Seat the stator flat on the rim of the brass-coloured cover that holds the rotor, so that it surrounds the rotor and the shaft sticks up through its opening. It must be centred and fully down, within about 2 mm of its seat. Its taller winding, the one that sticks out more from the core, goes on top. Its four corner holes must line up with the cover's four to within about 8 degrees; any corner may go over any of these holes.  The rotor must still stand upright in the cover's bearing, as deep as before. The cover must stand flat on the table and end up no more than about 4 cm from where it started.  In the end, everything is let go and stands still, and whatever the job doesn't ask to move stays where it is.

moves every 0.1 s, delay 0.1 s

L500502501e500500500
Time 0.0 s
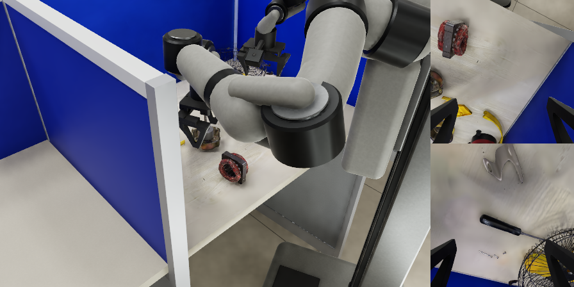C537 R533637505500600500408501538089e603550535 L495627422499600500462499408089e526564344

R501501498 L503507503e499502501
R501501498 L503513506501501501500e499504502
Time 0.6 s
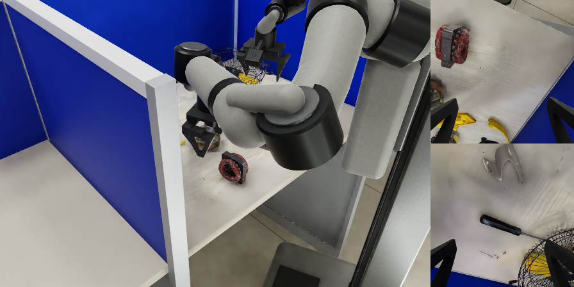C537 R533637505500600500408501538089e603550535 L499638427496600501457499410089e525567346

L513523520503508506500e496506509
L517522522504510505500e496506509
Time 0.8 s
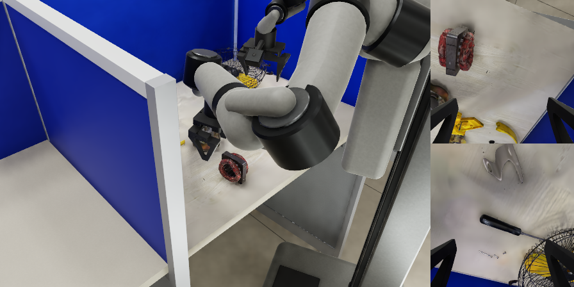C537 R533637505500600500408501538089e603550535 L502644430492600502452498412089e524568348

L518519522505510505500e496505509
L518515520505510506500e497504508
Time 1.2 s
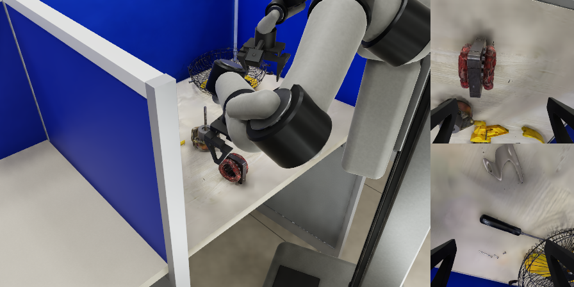C537 R533637505500600500408501538089e603550535 L509651436487599508442499419089e523570351

L514506514504508503500e497502506
L508502509503504502500e498501504
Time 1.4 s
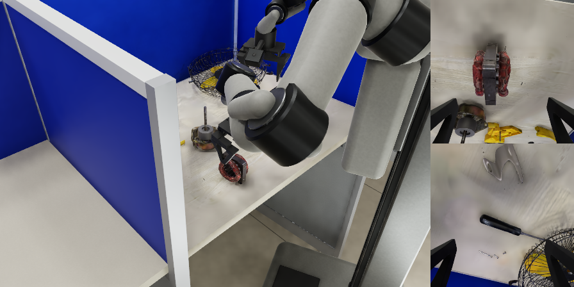C537 R533637505500600500408501538089e603550535 L513653440484598513435500424089e522570352

L502500504e499500501
L500499502
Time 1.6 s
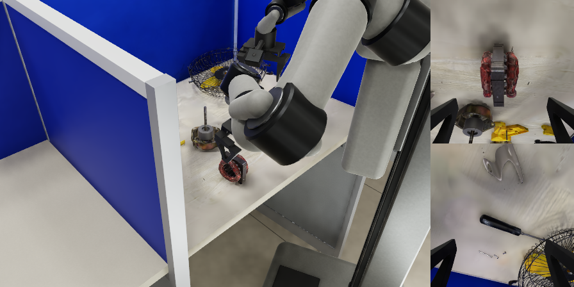C537 R533637505500600500408501538089e603550535 L514654440484598513434499425089e522570353

L500499502
hold
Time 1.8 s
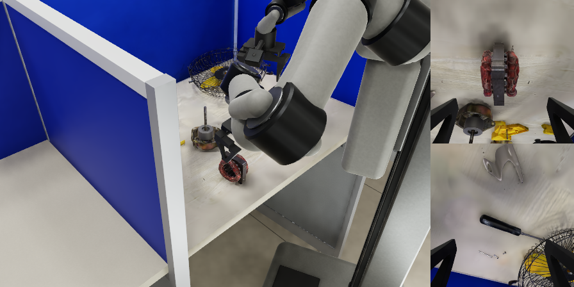C537 R533637505500600500408501538089e603550535 L514653440484598513434500425089e522570353

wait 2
L497500505496500495481
L494499509492500491481
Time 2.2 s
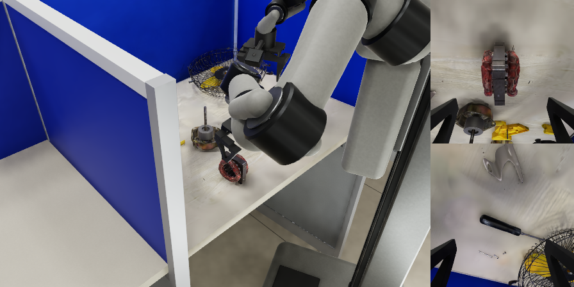C537 R533637505500600500408501538089e603550535 L514654441487598512435501424080e520571355

L492497510493500493491
L495502507496501495500
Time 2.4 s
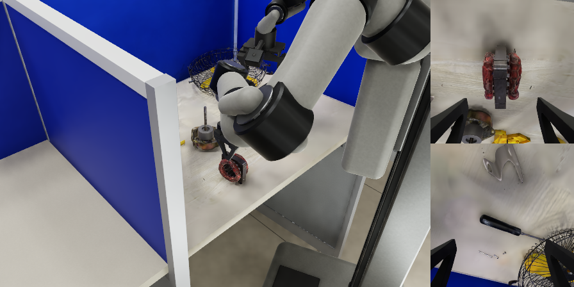C537 R533637505500600500408501538089e603550535 L513654442492599507435501424069e518572358

L499510501495501495500
L498512499495500496500
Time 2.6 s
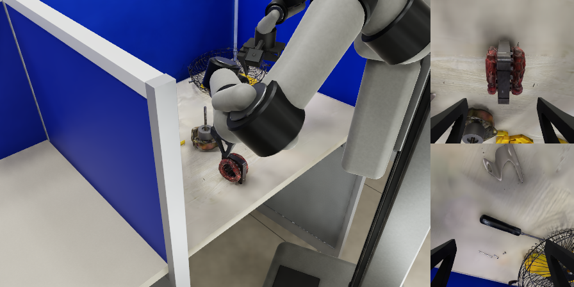C537 R533637505500600500408501538089e603550535 L511656443496600504435501424069e516574361

L500509501496500496500
L501508500497501497500
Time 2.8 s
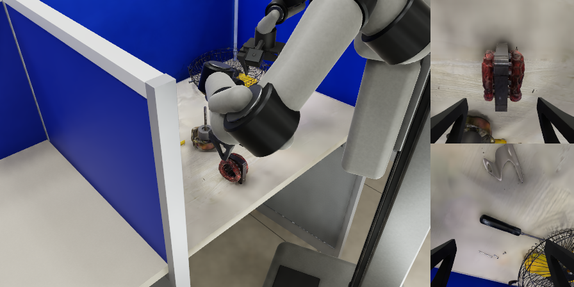C537 R533637505500600500408501538089e603550535 L512657444499600502436501424069e516575363

L500508499
L500507499
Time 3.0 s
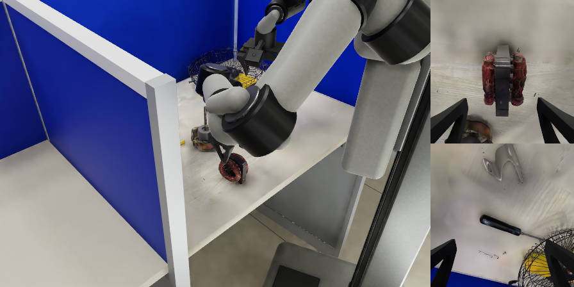C537 R533637505500600500408501538089e603550535 L511659444500600501435501424069e515577364

L501508498
L501508498
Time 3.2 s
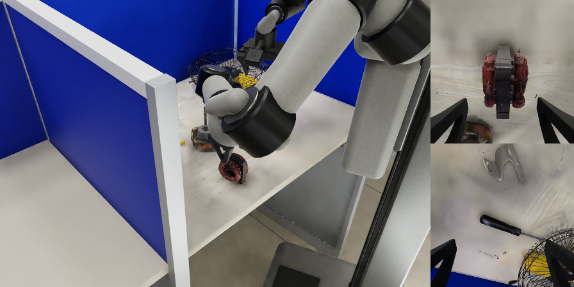C537 R533637505500600500408501538089e603550535 L511660444500600500435500424069e515578364

L501507499
L501505500
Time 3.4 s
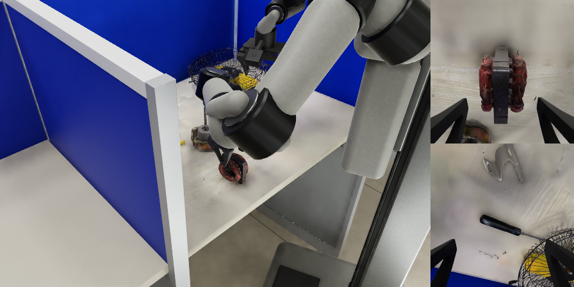C537 R533637505500600500408501538089e603550535 L511662444500600500435500424069e515578365

L501504499
L501505499
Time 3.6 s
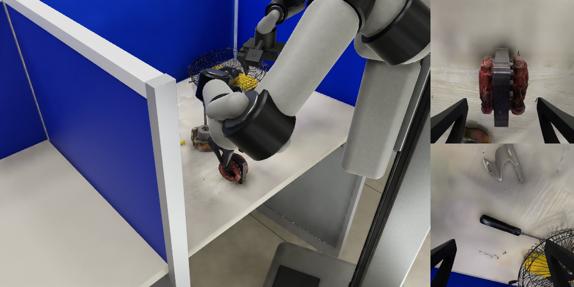C537 R533637505500600500408501538089e603550535 L511662444500600500435500424069e515579365

L502506499
L502506499
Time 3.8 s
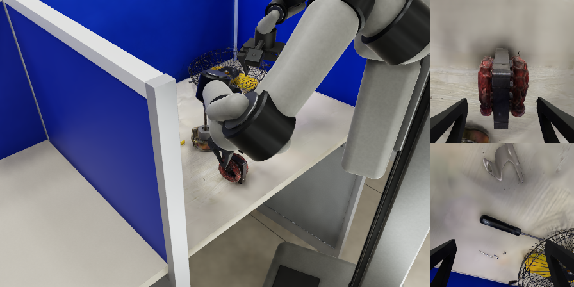C537 R533637505500600500408501538089e603550535 L511663444500600500435500424069e515579365

L501505499
L501505499
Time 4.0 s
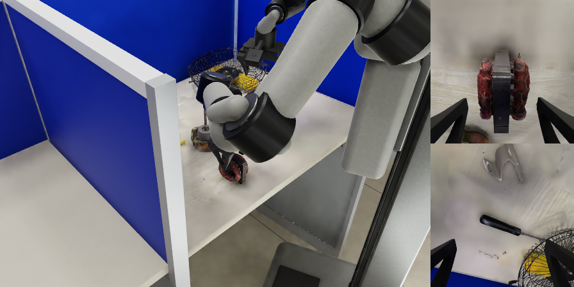C537 R533637505500600500408501538089e603550535 L511664444500600500435500424069e516580365

L501505499
L501506500
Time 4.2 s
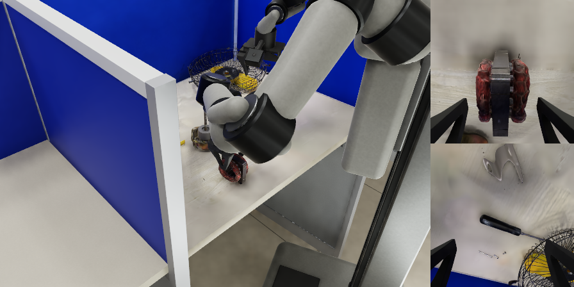C537 R533637505500600500408501538089e603550535 L511665444500600500435500424069e516581365

L501506499
L502504499
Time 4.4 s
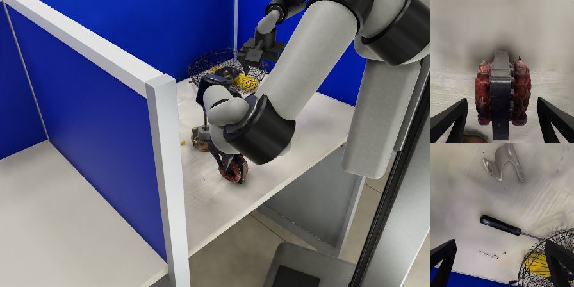C537 R533637505500600500408501538089e603550535 L511666444500600500435500424069e516581365

L502502499
hold
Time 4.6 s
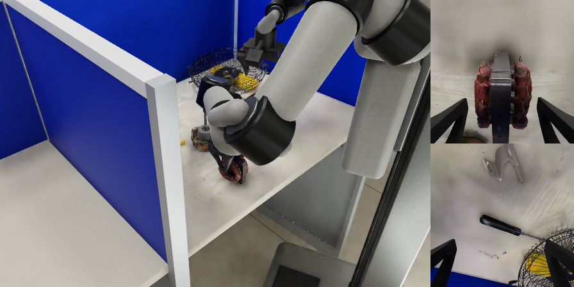C537 R533637505500600500408501538089e603550535 L511666444500600500435500424069e516582365

hold
hold
hold
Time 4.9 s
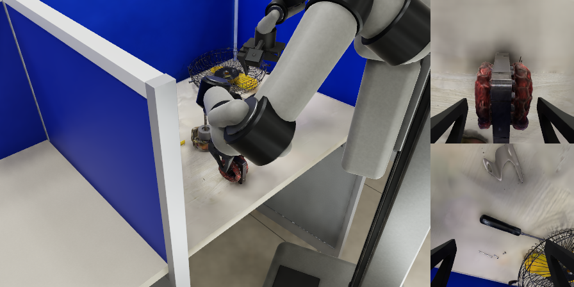C537 R533637505500600500408501538089e603550535 L512667444500600500435500424069e516582365

hold
hold
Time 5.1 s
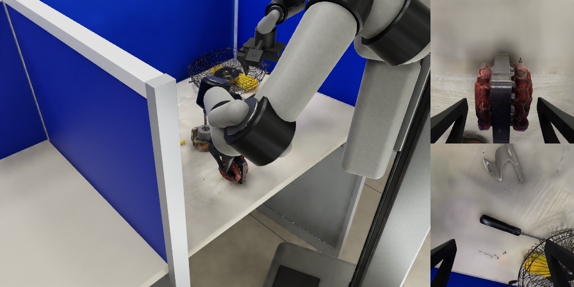C537 R533637505500600500408501538089e603550535 L512667444500600500435500424069e516582365

L500500500500500500460
L500500500500500500460
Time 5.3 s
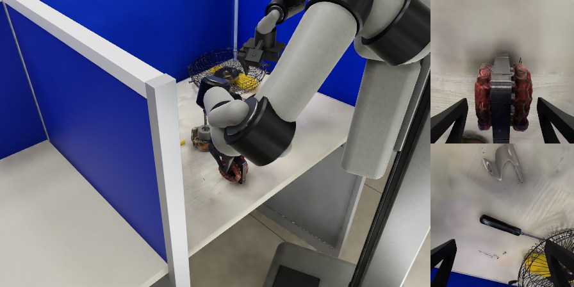C537 R533637505500600500408501538089e603550535 L512667444500600500435500424056e516582365

L500500500500500500460
L500501500500500500462
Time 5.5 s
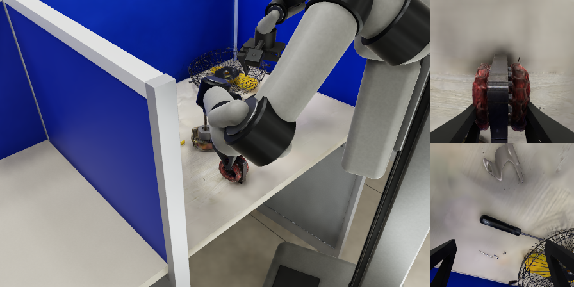C537 R533637505500600500408501538089e603550535 L512667444500600500435500424040e516582365

L500500500500500500462
L500500500500500500462
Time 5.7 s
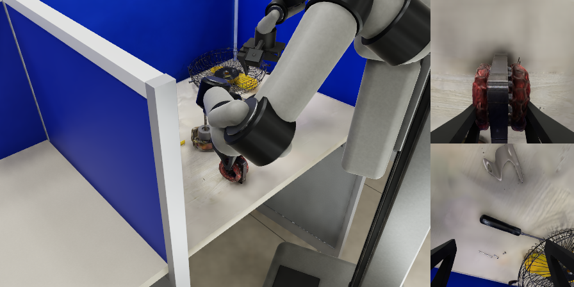C537 R533637505500600500408501538089e603550535 L512667444500600500435500424040e516582365

L500495500
L500490500
L499492499500479501490
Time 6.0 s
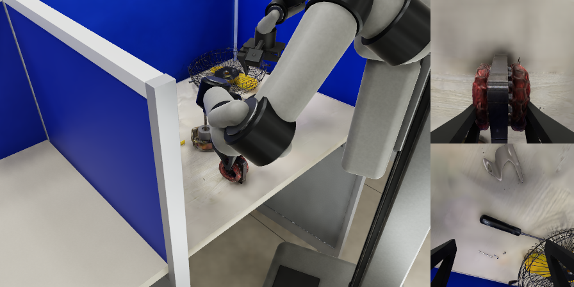C537 R533637505500600500408501538089e603550535 L512666443501600500435501424040e516581365

L499493501500458501490
L501497498499450500490
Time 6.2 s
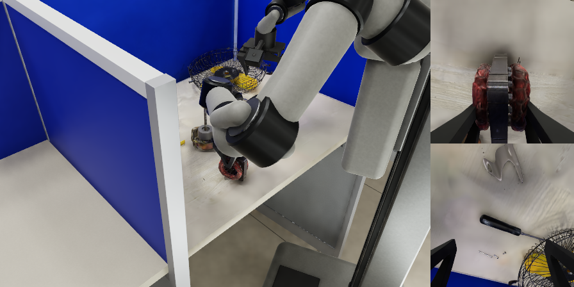C537 R533637505500600500408501538089e603550535 L510665445499600501460501408040e518581362

L504500495499451499490
L505498497500451499490
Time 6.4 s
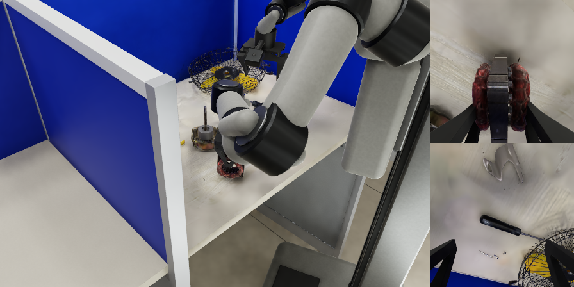C537 R533637505500600500408501538089e603550535 L510665444498600501496501400040e521583359

L505498498500451498490
L505498500500451498490
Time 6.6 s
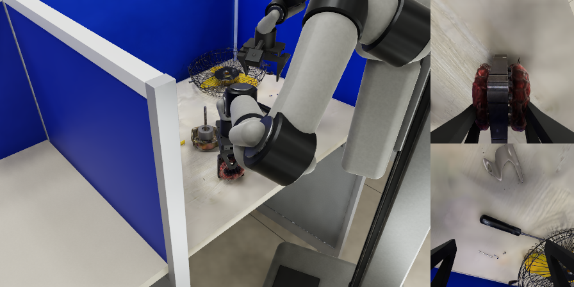C537 R533637505500600500408501538089e603550535 L510665443499600500532501405040e523586357

L505497502500451499490e501518512
L505495505501452499490e497518520
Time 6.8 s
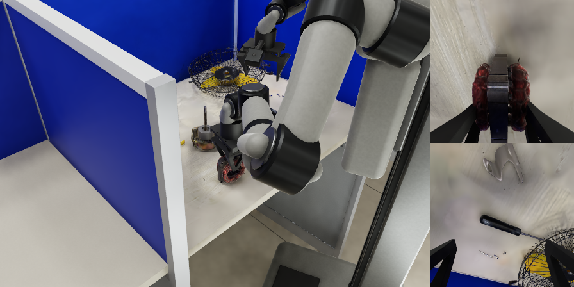C537 R533637505500600500408501538089e603550535 L511666442500600499565499424040e524590359

L502493507501452500490
L497495506501472501490
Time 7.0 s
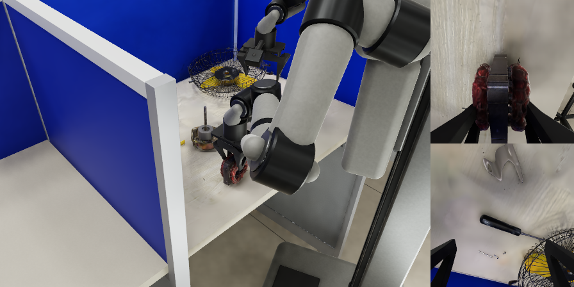C537 R533637505500600500408501538089e603550535 L510666442499600498588500452040e524593363

L502499507502494500490
L504502503
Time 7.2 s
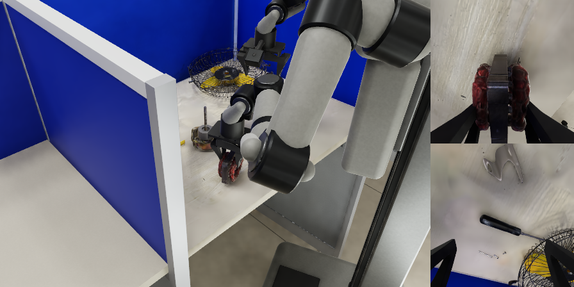C537 R533637505500600500408501538089e603550535 L511666443500600499590500457040e524596365

L502502502e497497502
L499500502e495495503
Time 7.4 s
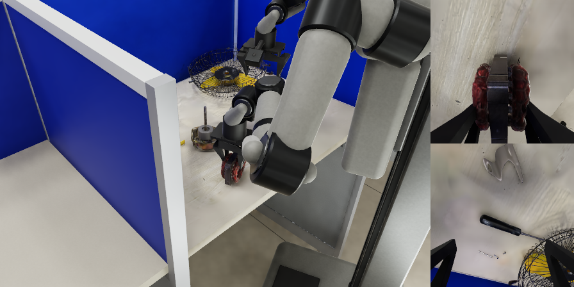C537 R533637505500600500408501538089e603550535 L511667443499600500590501457040e524596365

L499498502
hold
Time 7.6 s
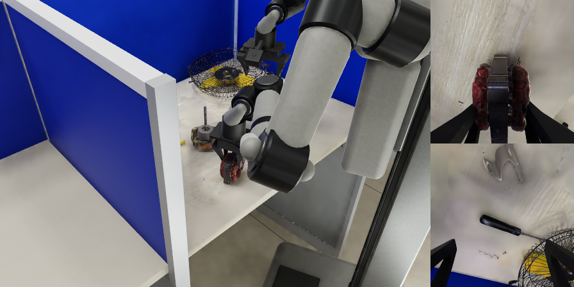C537 R533637505500600500408501538089e603550535 L511667444499600500590501457040e524595365

L499498501
L500498501
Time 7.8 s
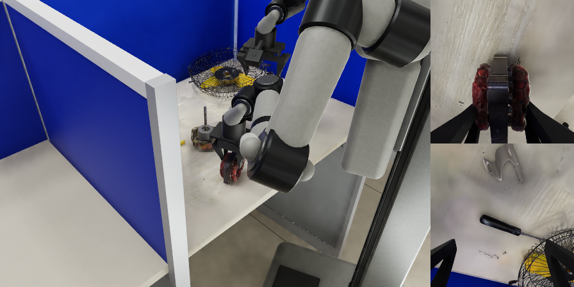C537 R533637505500600500408501538089e603550535 L511667444499600500590501457040e523595365

L499498501
hold
hold
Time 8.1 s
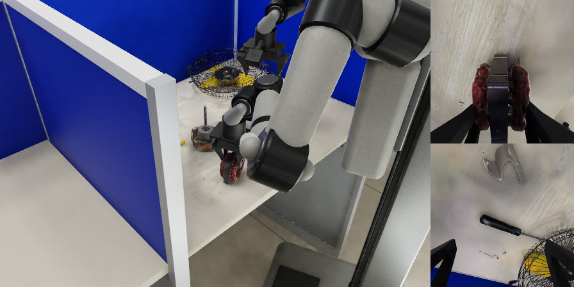C537 R533637505500600500408501538089e603550535 L511667444499600500590501457040e523595365

hold
L500499500500500500540
L500499500500500500540
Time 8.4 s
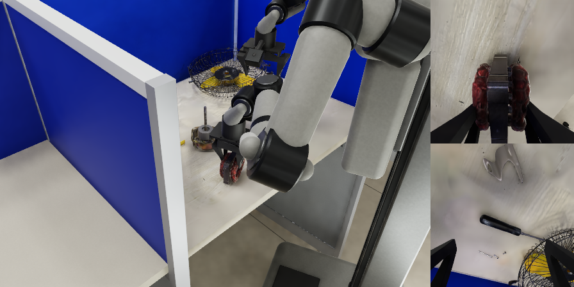C537 R533637505500600500408501538089e603550535 L511667444499600500590501457043e523595365

L500499500500500500540
L502501499500500499527
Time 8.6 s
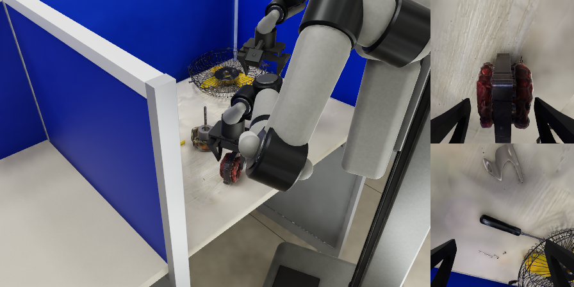C537 R533637505500600500408501538089e603550535 L510666444498600500590501457079e523595365

L502502499500500499512
L502502499499500499505
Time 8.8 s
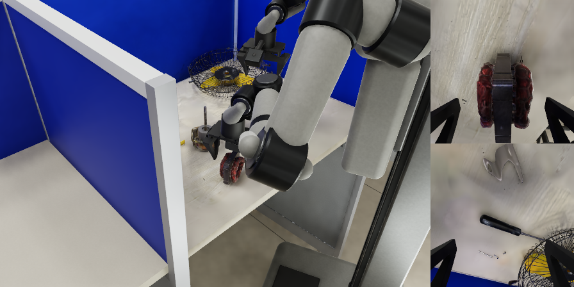C537 R533637505500600500408501538089e603550535 L510666444499600500590501457089e523595365

L502502499
hold
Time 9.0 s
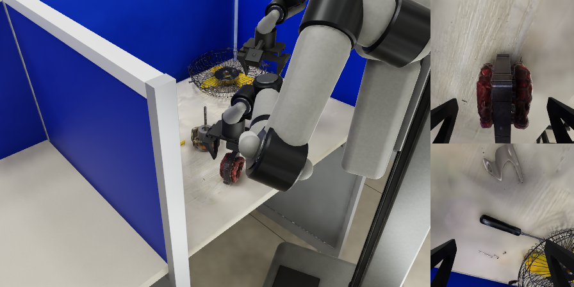C537 R533637505500600500408501538089e603550535 L510666444499600501590501457089e523595365

hold
L501501499500520500500
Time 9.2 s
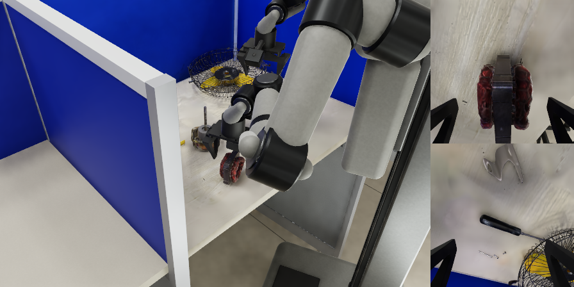C537 R533637505500600500408501538089e603550535 L510666444499600501590501457089e523594365

L501501499500540500500
L497500495499547501500
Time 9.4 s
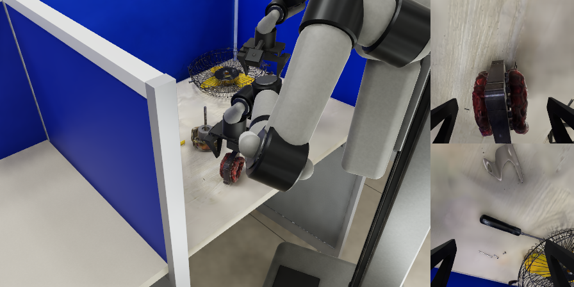C537 R533637505500600500408501538089e603550535 L513667445501600501574500432089e523591362

L493498497500547502500
L492498498500547502500
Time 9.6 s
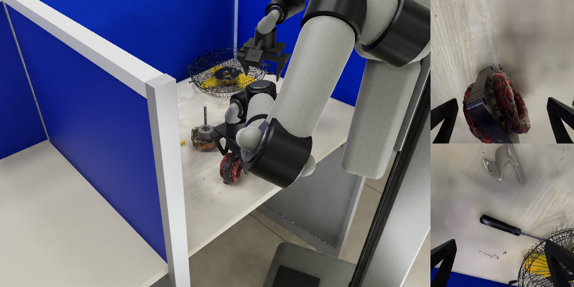C537 R533637505500600500408501538089e603550535 L513667445501600501545500411089e522585360

L493498497500547502500
L493497499501547502500
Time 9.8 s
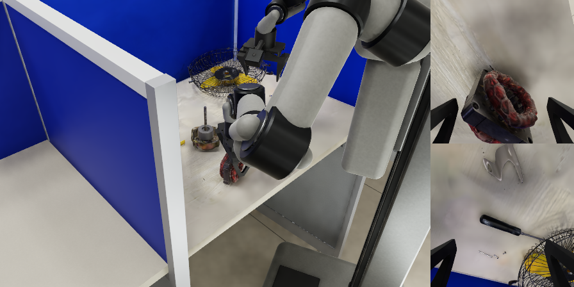C537 R533637505500600500408501538089e603550535 L514667444501600500521500402089e520582359

L492497500501547502500
L492498501502529509500
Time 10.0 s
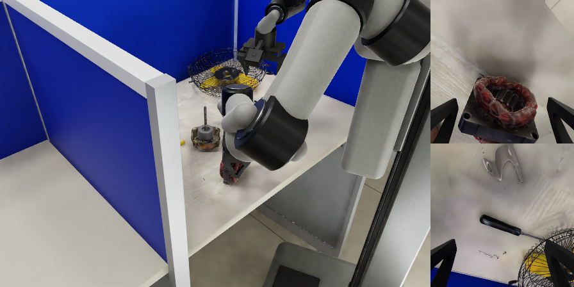C537 R533637505500600500408501538089e603550535 L513667442501600499478500402089e518578361

L495498505505512516500
L503500503506506517500
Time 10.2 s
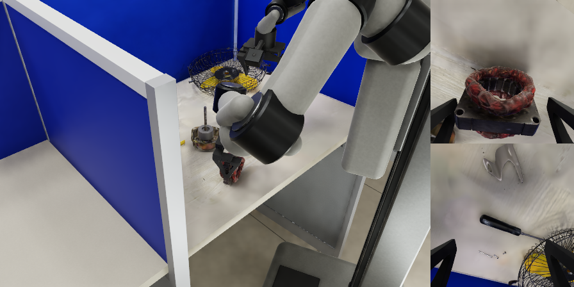C537 R533637505500600500408501538089e603550535 L511666444489599504469500405089e518577360

L503503499506505516500
L501502499507505516500
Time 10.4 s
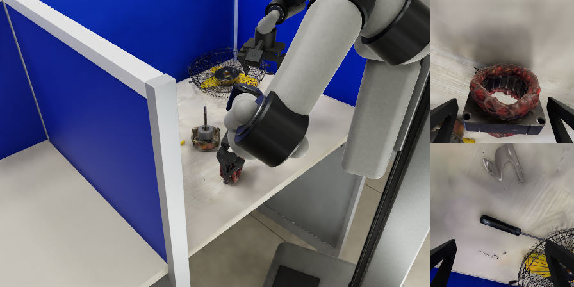C537 R533637505500600500408501538089e603550535 L511667444480598507466500406089e520577359

L501502500507506516500
L502502500507506516500e506499495
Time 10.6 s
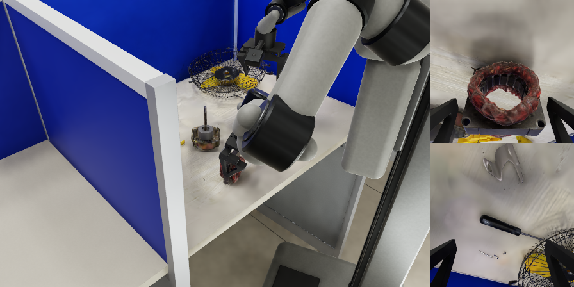C537 R533637505500600500408501538089e603550535 L511667444469594513462500407089e521577357

L502502500508505516500e506499496
L500500501505503509500
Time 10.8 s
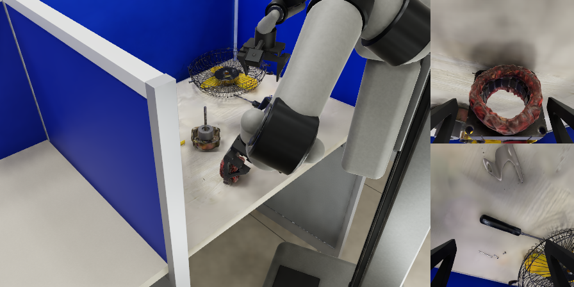C537 R533637505500600500408501538089e603550535 L514668445458588521457501410089e523578356

L495499499501501504500
L497499500
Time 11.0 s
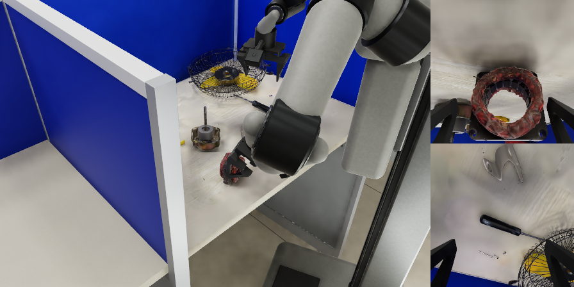C537 R533637505500600500408501538089e603550535 L513668444455587522457501410089e523578356

L498499500
L497499500
L497499500
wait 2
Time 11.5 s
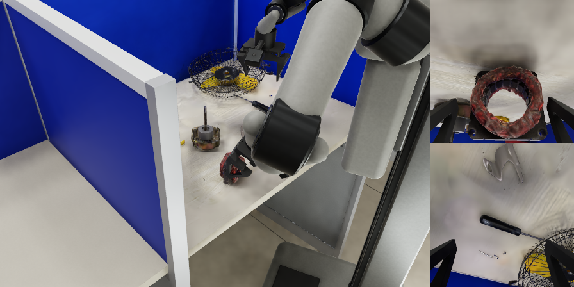C537 R533637505500600500408501538089e603550535 L513668444455587522457501410089e523578356

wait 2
L498499500
L496499500
L495499500
